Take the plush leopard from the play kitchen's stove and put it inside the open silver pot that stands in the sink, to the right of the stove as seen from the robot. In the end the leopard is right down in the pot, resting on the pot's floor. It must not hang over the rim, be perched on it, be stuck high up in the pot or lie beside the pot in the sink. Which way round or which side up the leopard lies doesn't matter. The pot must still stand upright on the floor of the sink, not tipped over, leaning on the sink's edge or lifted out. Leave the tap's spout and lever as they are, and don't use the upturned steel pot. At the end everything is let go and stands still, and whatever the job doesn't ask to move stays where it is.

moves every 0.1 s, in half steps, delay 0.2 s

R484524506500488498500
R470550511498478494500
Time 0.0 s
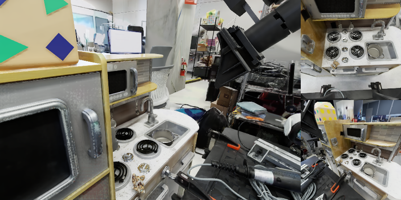C521 R546521344445568548565499576074

R446590517496462488500
R434630521494450482500
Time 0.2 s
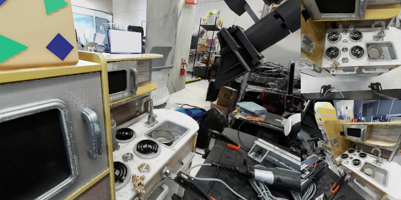C521 R545521344443567547563499577074

R428652522492440480500
R426648520494436482500
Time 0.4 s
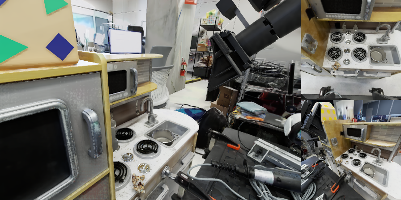C521 R542523346441567545559498581074

R422636520496434488500
R418628520498434490500
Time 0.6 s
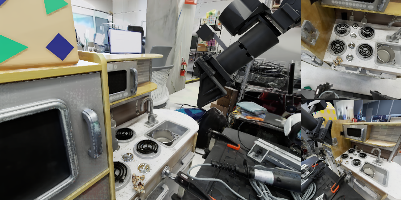C521 R535538348441574532545497589074

R416626522498434492500
R410622524500434494500
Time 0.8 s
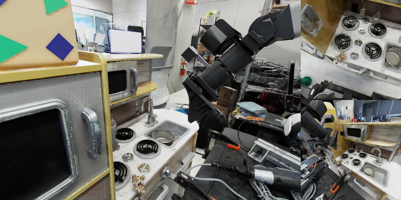C521 R530550349441578520531498595074

R410628516500436496500
R416640506498438494500
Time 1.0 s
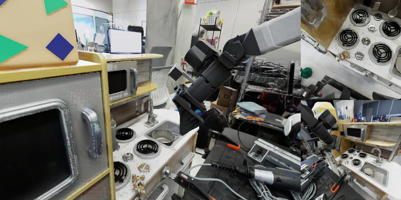C521 R524561352442581510516499599074

R422650486498446494500
R427654470498454496500
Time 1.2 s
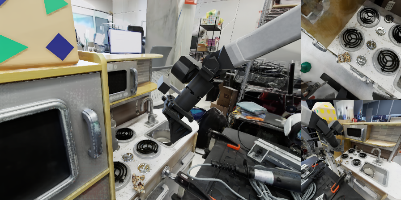C521 R518571355443582502502500600074

R443638459498468498500
R453618459498478500500
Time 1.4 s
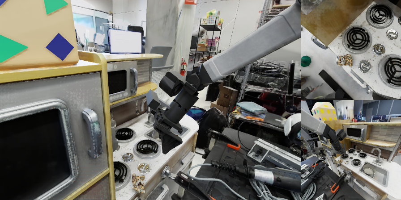C521 R512583355446584494489500599074

R467570475500488504500
R476532493500494506500
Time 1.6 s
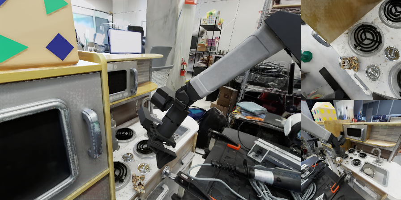C521 R509593352448585489482502598074

R484510500500498506500
R490508500
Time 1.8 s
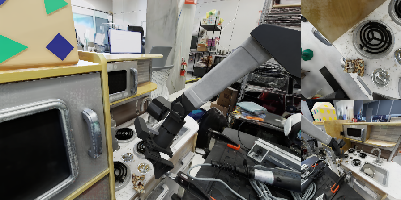C521 R507600349449585487479503598074

R496512496
R502514492
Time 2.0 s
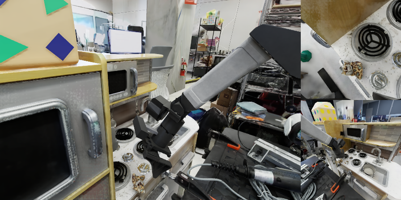C521 R505600349447584488478500598074

R502514492
R504514494
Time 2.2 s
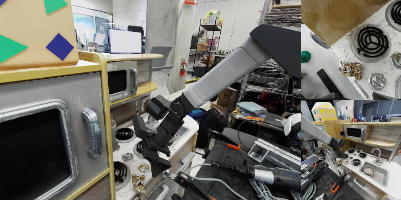C521 R504600350446584488478500598074

R506512496
R504508496
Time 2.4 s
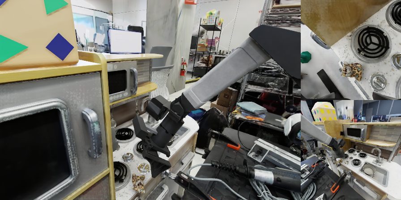C521 R504600349446583487478501597074

hold
hold
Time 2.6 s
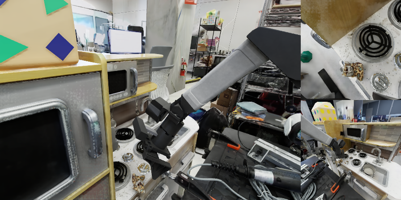C521 R505601349447584486478502597074

hold
R486518498500504500500
R470538495500510500500
R460550493500512500500
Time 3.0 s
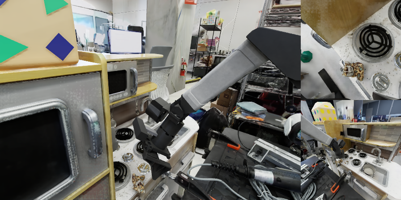C521 R505601349447584486478502597074

R460554489502512498500
R464546495504510498500
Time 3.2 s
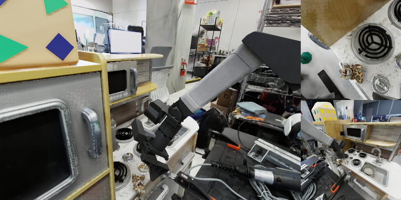C521 R502605349446583486479502598074

R464540503504508500500
R466532509506508502500
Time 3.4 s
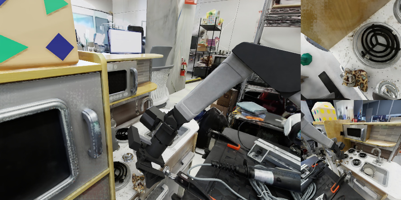C521 R500610346447584486480504598074

R472530509506506500500
R484520506504506498500
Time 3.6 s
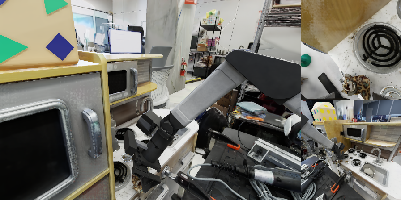C521 R497613346446583487481503598074

R490510504504504498500
R496502504504504498495
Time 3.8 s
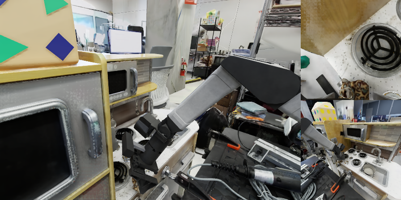C521 R495616346446583487481503598074

R498500504504504498495
R498500504504504498490
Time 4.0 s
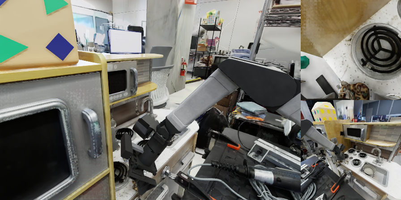C521 R495616346446583487481503598072

R498500504504504498490
R498500504504504500490
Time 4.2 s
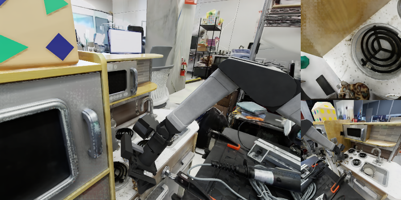C521 R495616346446583487481503598067

R498500502502502500490
R498500502502502500495
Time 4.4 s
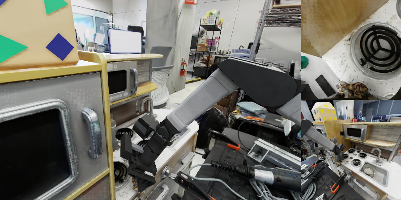C521 R494616347446584489482502598055

R502500500500500500490
R502500500500500500495
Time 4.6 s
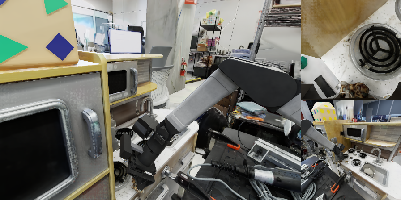C521 R494616347446584490483501599048

R500500498500500500490
R502500498500500500495
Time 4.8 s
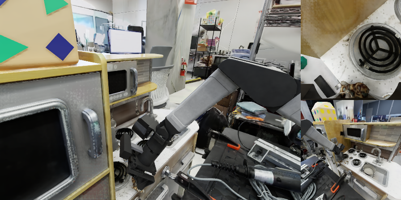C521 R494616347446584490483501599048

R502500498500500500495
R502500498500500500495
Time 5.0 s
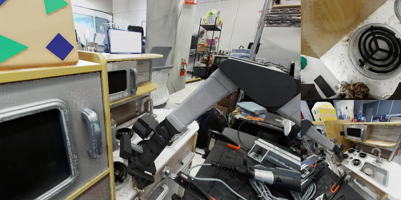C521 R494616347446584490484501599047

R502500498498500498505
R504500498
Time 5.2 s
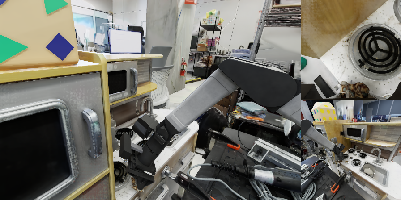C521 R494616347446584490484501599047

R504500498
R504502498
R504502498
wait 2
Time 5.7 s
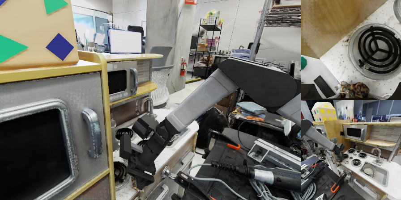C521 R494616347446584490484501599047

hold
hold
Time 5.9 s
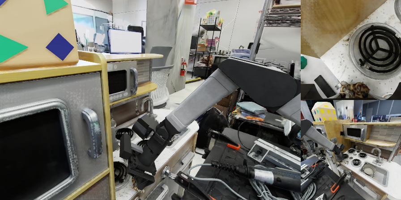C521 R494616347447584490484501599047

hold
hold
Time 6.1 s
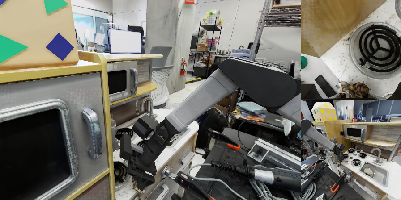C521 R495616347447584490484502599047

R500470512
R504440522
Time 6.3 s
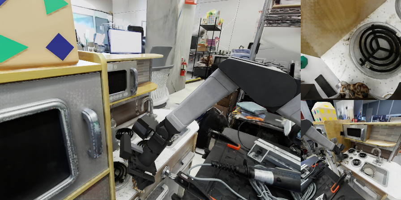C521 R494616347447584490484502599047

R509412544502504504500
R509382564504508508500
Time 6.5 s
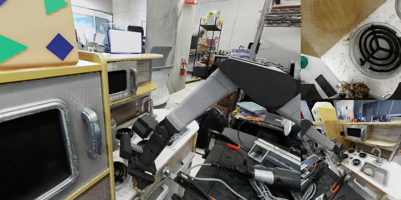C521 R494616347447584490484502599047

R512384598508522514500
R512398618510536520500
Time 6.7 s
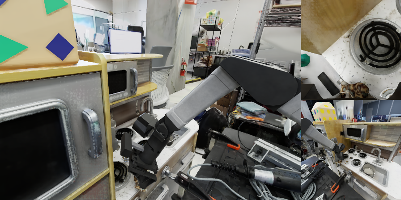C521 R497614348450586489485504599047

R521432624510546520500
R529460621510552518500
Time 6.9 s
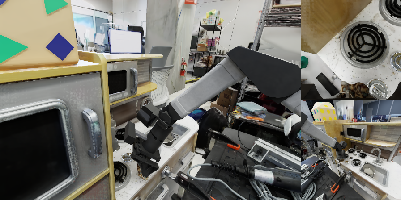C521 R498609353449585491489503599047

R530474617512554518500
R532478615512556518500
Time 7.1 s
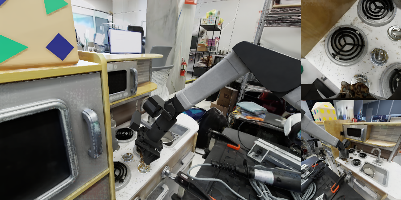C521 R501603365444583501503501600047

R532480617512556518500
R533480621512558518500
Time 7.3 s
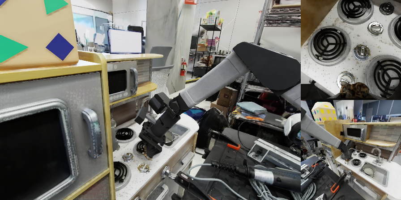C521 R503603371442581507513500599047

R535488623512558516500
R537496625512560516500
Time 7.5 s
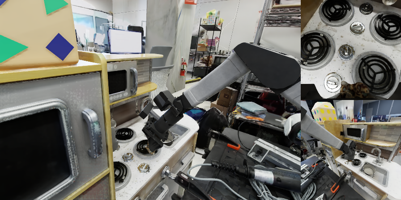C521 R506603379441579517527499596047

R537506631512560516500
R541510633510560516500
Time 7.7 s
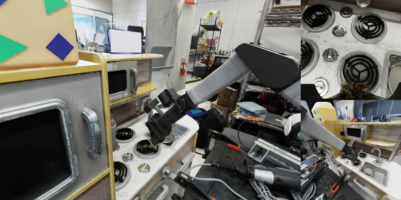C521 R510601390442576529544498590047

R545512641510560516500
R551514645510560514500
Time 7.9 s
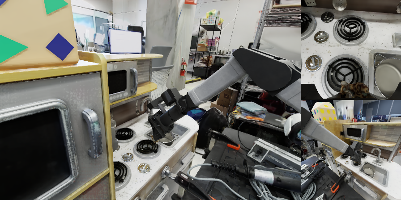C521 R512603399445574539556498583047

R549512633510554514500
R546512615508550512500
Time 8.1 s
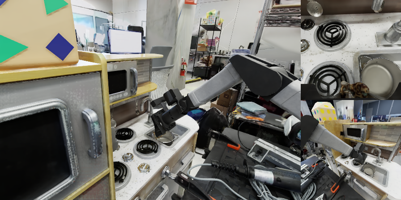C521 R515604410449571548568499574047

R531510567506532506500
R519508532502520502500
